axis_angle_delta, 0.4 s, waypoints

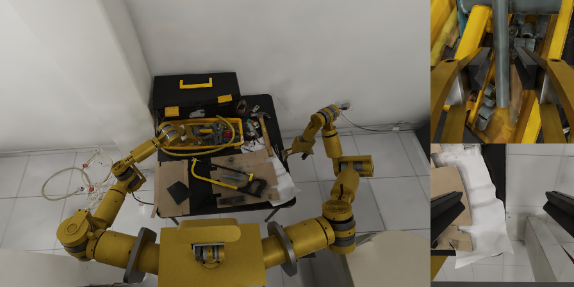R 420 -458 111, -4 2 -100, 3 -100 -2, 91. L 618 28 52, 29 -45 -85, -94 -31 -16, 31. Camera -102 -21 1358, 46 -1 -89, -6 -100 -1

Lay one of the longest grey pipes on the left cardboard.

right position: 0.0 0.0 0.0; rotation: -0.25 0.34 -0.91 0.1
left position: 0.0 -0.1 -0.2; rotation: -0.17 -0.32 0.93 0.5; gripper: 3.2
